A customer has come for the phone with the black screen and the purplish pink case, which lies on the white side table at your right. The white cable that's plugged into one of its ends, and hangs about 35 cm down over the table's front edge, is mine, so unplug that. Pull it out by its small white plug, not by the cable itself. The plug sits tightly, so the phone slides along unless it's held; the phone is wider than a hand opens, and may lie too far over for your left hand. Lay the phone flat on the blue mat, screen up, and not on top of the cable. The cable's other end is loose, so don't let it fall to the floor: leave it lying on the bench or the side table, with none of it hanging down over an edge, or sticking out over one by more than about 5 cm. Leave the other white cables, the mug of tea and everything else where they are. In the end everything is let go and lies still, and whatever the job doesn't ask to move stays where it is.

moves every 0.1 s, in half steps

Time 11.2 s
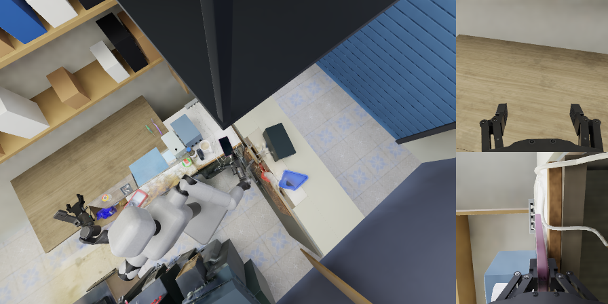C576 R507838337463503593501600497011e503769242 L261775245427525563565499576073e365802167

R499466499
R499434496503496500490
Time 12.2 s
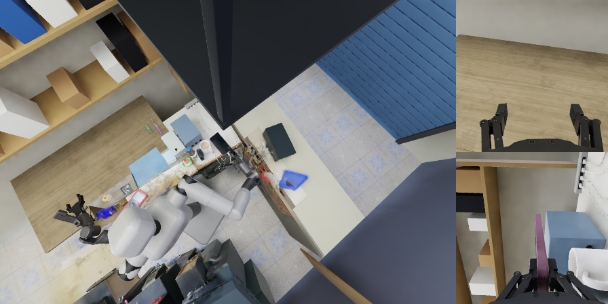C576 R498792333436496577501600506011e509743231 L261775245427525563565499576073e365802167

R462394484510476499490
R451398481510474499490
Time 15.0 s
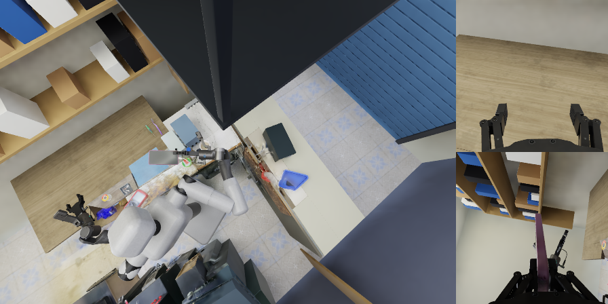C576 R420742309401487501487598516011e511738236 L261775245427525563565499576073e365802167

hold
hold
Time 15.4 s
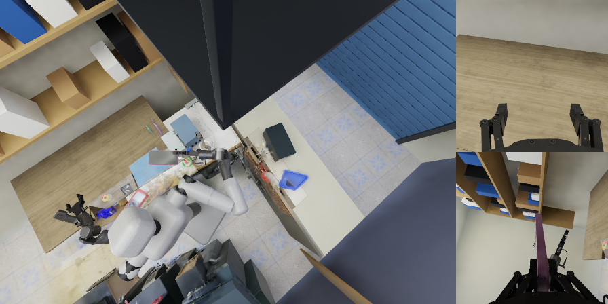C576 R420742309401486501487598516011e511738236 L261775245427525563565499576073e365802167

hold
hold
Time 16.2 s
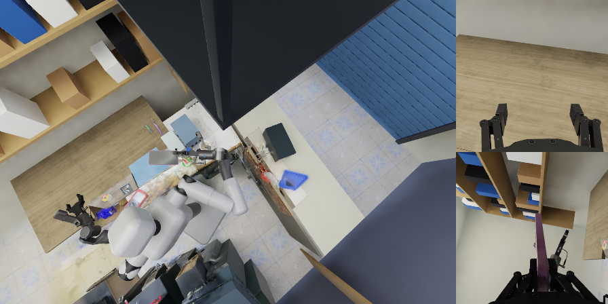C576 R419742309401486500486598516011e511738236 L261774245427524564566499575073e366802166

R497504477496492501490 L537510509496514518500
R496508459493488501490 L566526513493524530493
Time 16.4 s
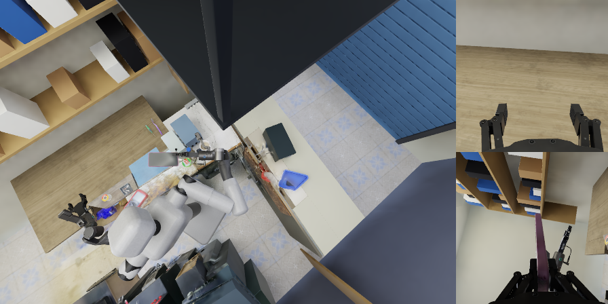C576 R419742306401486497486598514011e511739235 L266775247429518569570506571071e369802160

R495510449491484503490 L589530519491534539493
R482518450493486501490 L599542518487536541491
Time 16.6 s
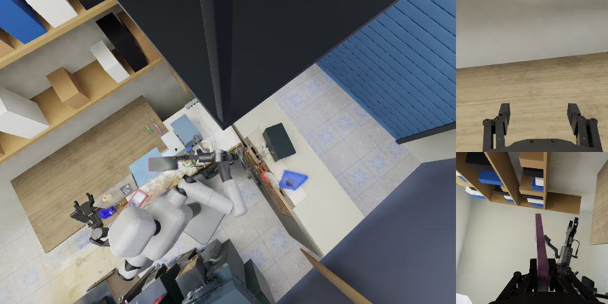C576 R418744301401485492484598510011e510740234 L275777249436509577576520561066e374801150

R472530454496488501490 L596540518488536542495
R455546463497490503490 L597538520490536541492
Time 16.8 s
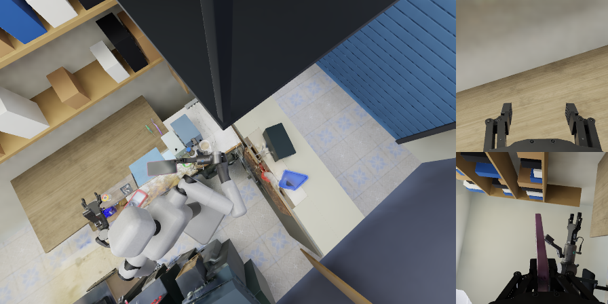C576 R415748296402485488484598509011e510742234 L285779251446502584579535550061e377799141

R441556471497492503490e508522528 L593542518488534539494
R430564477e511524540 L595542519488534539492
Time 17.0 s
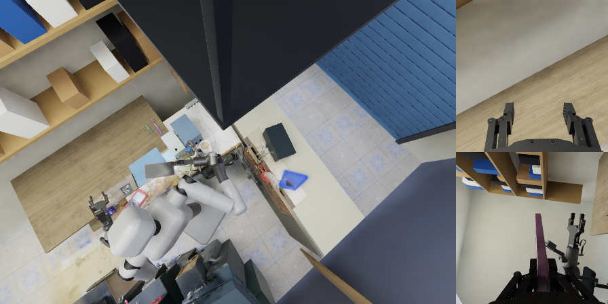C576 R408754294402485486484598508011e511745237 L295782253457497590578549539056e378797136

R427566477500498500490 L595540519490534541494
R420566484500504497490 L593538518490536541492
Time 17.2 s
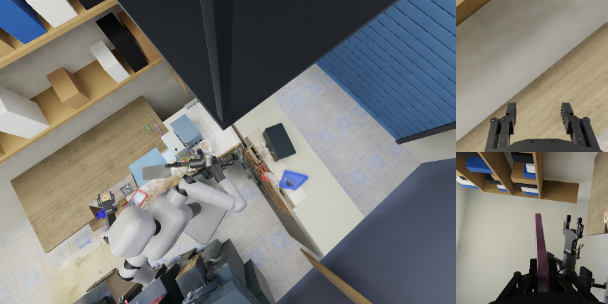C576 R401762292402486487485598509011e510750239 L304785255470494595573563527051e377795132

R414562489499508496490 L592538519490536541494
R410560496500512497490 L592536519490534541492
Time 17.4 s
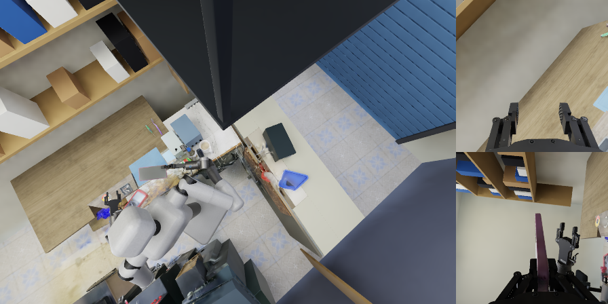C576 R392769292401488490487599509011e507759239 L314788257483494598565574516046e376793130

R443532499500508500490 L552522511494520523495
R482504496e489520497 L513506502499506507500
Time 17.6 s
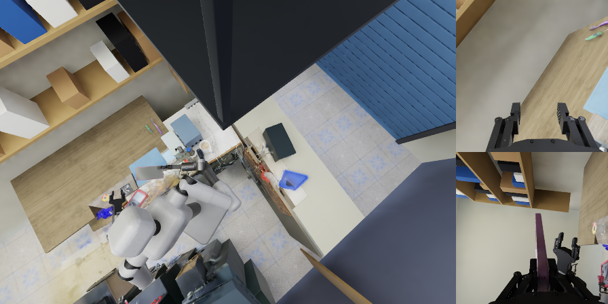C576 R388771292401488492487599509011e505764239 L319790258489495599561578511043e375793129

hold
hold
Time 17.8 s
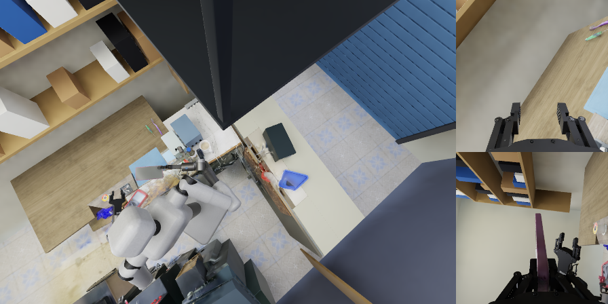C576 R388771292401488492487599509011e504764238 L319790258489495599561579511043e375793129

hold
hold
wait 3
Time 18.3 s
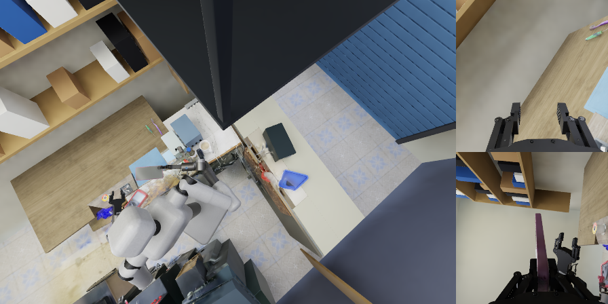C576 R387771292401488492487599509011e504764239 L318790258489495599561579511043e374793129

R479516507501504499490 L517506506499506507486
R457530514501508496490 L535512510497514517486
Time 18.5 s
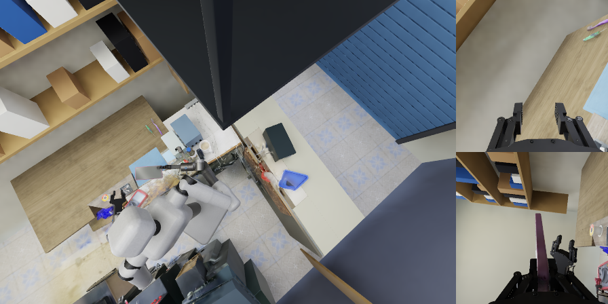C576 R385774293401490494489599511011e503767239 L321791259493495600557582508034e374793129

R428544518500516494490e477546520 L562520518494524528492
R408552517499520493490e466560519 L578526522492530538500
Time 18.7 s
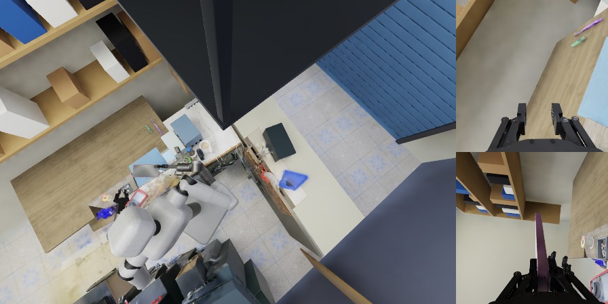C576 R377779295400493501493599512011e500772240 L328793260503497600547588501029e372793129

R402558506490522493490 L580526531492532538500
R404558505486526494490 L573524538494532537500
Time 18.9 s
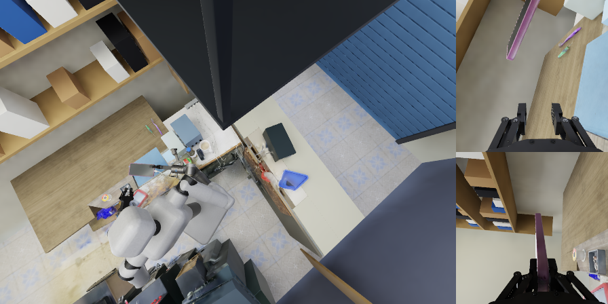C576 R367786297401497510498600509011e495778240 L336796264515502599533594493029e369793131

R408564500477532494490e442548481 L564520549494530537500
R412568499472536494490e441542480 L557516556494528534500
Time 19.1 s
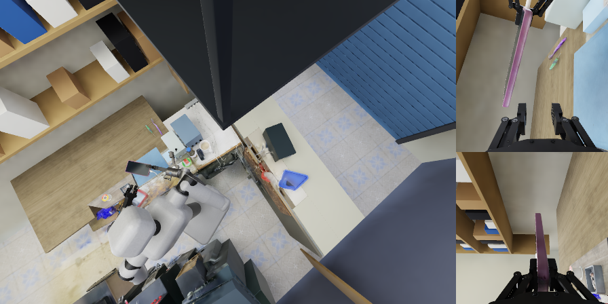C576 R358793298403501524501600501011e488783237 L342799269525507597520597488029e366794136

R425564489473530495490 L545510554495524527500
R435554491477526497490 L533506551497520523500
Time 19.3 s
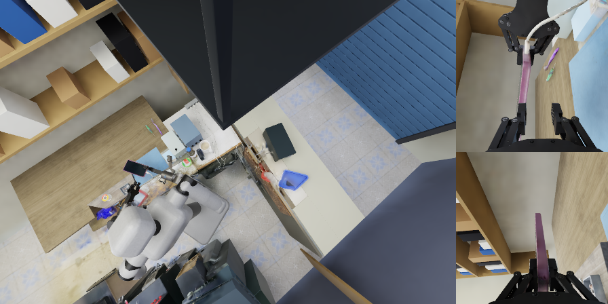C576 R351799297406505534503600492011e482786234 L347800274532512594509598485029e362796141

R455540497483520497490e465526504 L522504540498514516500
R466528497487514498490e486522528 L515500530498508510500
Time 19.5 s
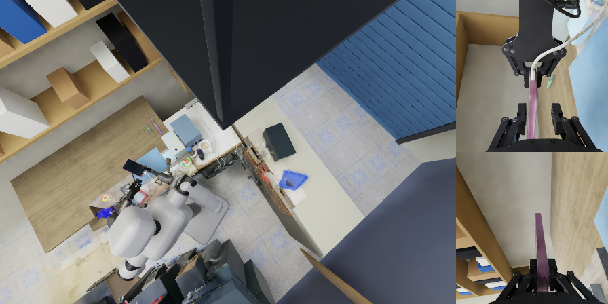C576 R347803298409509541503599486011e478788234 L348801277535514593503599484029e360796145

R482514493496504499490 L507502516499504504500
R493504493 L503500506
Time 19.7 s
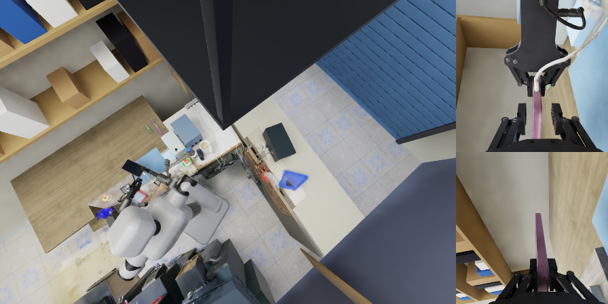C576 R345804297410509542503599484011e478790235 L349801279536515592502599484029e359797146

R499500499
hold
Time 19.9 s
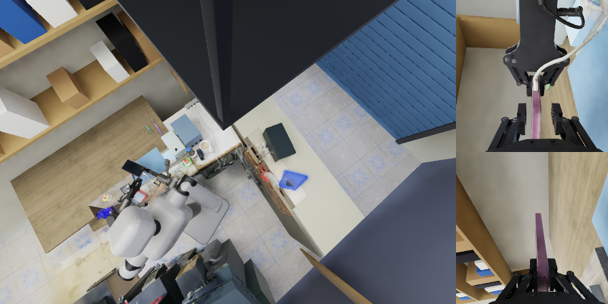C576 R345804297410509542503599484011e478790235 L349801279536515592502599484029e359797146

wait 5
L508500514
L518502527
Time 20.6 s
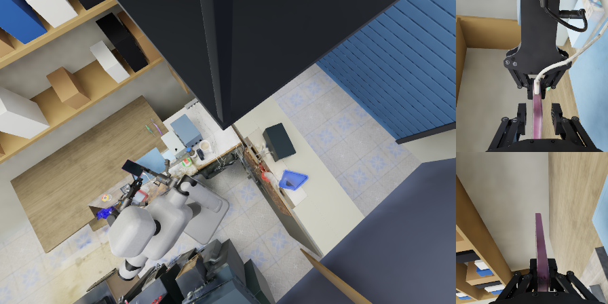C576 R345804297410509542503599485011e478790235 L350801281536514592502599484029e359797148

L521504533500500500494
L521506533500498500494
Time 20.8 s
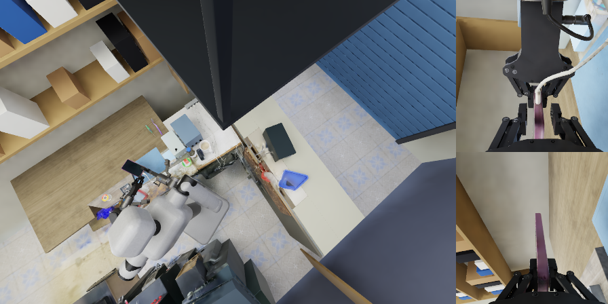C576 R345804297410509542503599485011e478790235 L352801284536514592502599484026e360798150

L517504528500498500494
L515502521
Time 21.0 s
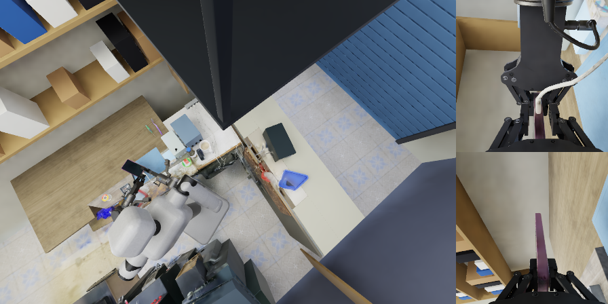C576 R345804297410509542503599485011e478790235 L354802287535514592502599484023e361799152

L508502514
L504502510
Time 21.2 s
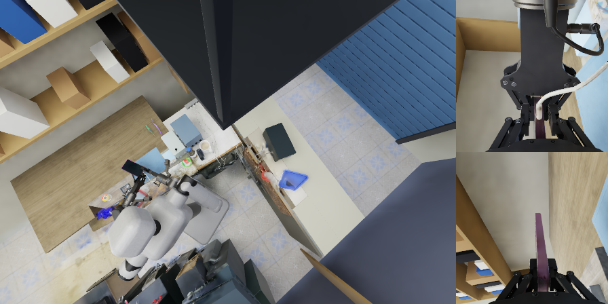C576 R345804297410509542503599485011e478790235 L355802288536514592503599484022e361799153

L500502506500500500479
L500502503500500500479
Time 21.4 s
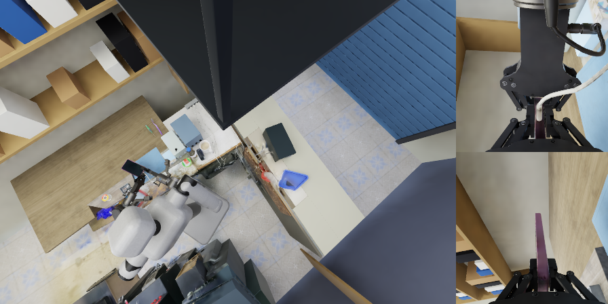C576 R345804297410509542503599485011e478790235 L355802288536514592503599484008e361799154

L500502500500500500490
hold
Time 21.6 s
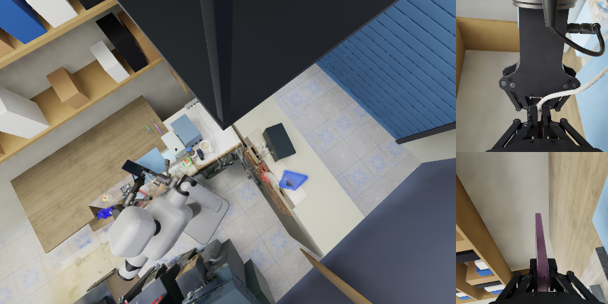C576 R345804297410509542503599485011e478790236 L355802288536514592503599484005e361799154

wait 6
R499502501 L501500499
R497502503 L504498499
R494500503e512510541 L510498496
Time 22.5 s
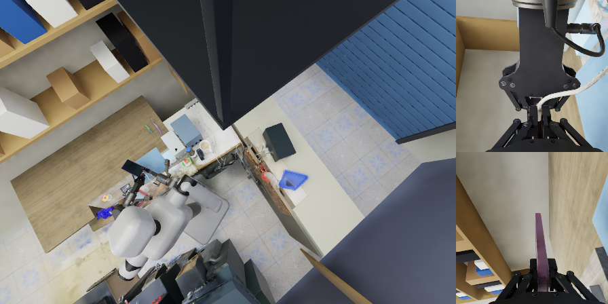C576 R345804297410509542503599484011e478790237 L355802288535514593503599484005e362799153

R493500504e515514555 L514496495
R491500506 L520496492
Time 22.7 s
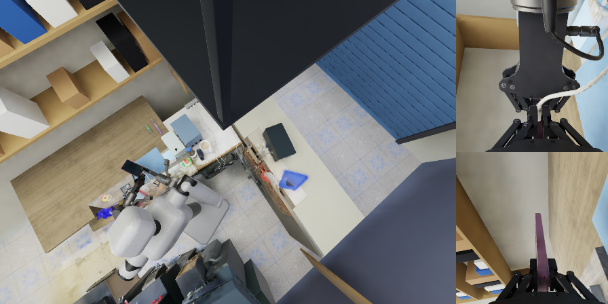C576 R344804297409509541503599484011e480791242 L356802288535514593503599484005e362799153

R490500510 L526494489
R493500504e501508527 L510500493
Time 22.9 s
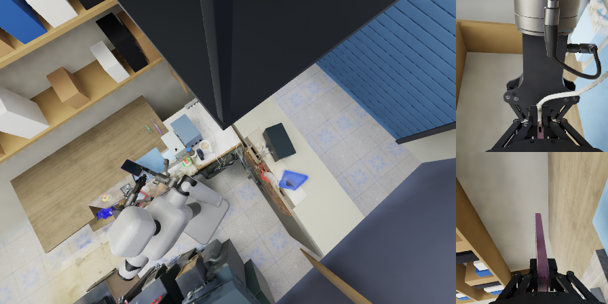C576 R343805298410510542503599484011e479792244 L358801287536513592503599485005e363800152

Re505504526 L503502497
R497498497
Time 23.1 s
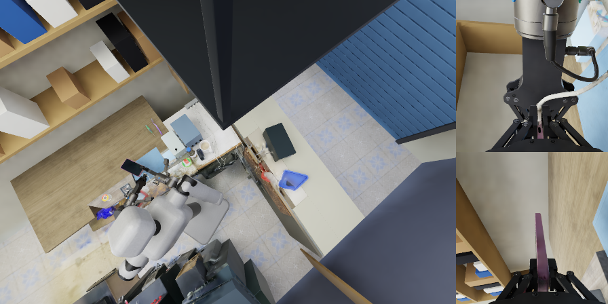C576 R343805298410510542503599485011e480793246 L358801287536513592503599485005e363799152

hold
hold
hold
